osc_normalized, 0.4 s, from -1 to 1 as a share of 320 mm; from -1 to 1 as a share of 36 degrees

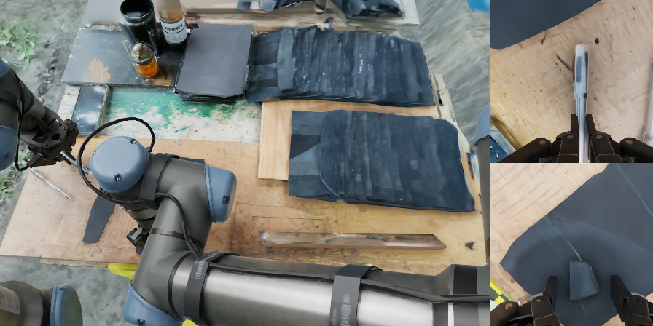R 255 202 22, 0 0 -100, 78 -62 0, 52. L 414 471 18, -1 0 -100, -87 50 0, 8. Camera 53 14 736, 45 4 -89, 5 -100 -2

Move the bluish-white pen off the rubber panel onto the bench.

[-0.001, 0.000, -0.006, 0.000, 0.000, 0.000, -0.20, -0.001, 0.000, -0.001, 0.000, 0.000, 0.000, 1.00]
